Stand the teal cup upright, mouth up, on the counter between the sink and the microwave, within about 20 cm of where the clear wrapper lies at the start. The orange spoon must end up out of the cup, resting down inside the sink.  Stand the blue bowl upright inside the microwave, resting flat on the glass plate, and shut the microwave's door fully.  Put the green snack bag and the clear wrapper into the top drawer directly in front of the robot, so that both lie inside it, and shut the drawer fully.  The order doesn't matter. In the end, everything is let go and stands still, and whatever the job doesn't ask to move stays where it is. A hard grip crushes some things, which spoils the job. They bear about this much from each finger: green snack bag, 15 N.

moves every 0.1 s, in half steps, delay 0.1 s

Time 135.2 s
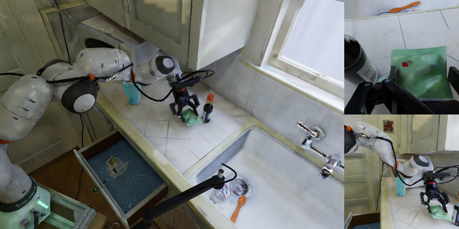C545 R524692432537569438414500449076e418610393

R503506499
R503506499
R503504499
hold
hold
hold
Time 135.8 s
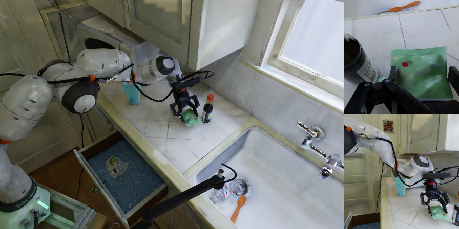C545 R524693431537569438414500449076e418609393

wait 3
R478500482498500499500
R455502461495500497500
R441502449495500497500
R426496434494500495500
R420488424495498493500
R413484416494496490500
R430484430496496491500
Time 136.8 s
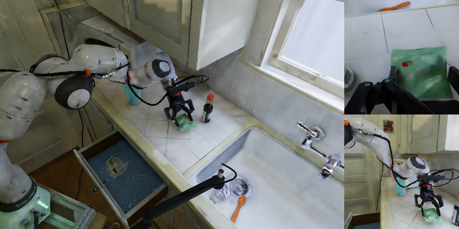C545 R515695424535567435413498451076e415601390

R425486427497494492500
R423488424499492493500
R415488417499490493500
R430488430501492494500
R427486428503490495500
